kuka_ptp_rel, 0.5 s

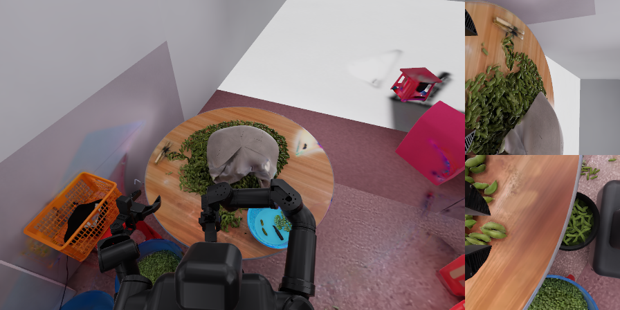R joints 77 -167 -70 -96 1 -17 70, 363 52 81, 0 0 -100, -13 99 0, 35. L joints -2 11 28 -148 -1 70 -45, 475 332 228, 93 -25 -25, -26 -96 -1, 94. Camera -78 -67 1147, 65 2 -76, 2 -100 -1

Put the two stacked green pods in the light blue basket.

R: PTP_REL {A1 3.85, A2 -1.34, A3 2.79, A4 0.81, A5 4.21, A6 1.99, A7 -3.44}
R: GRIP(34.8)
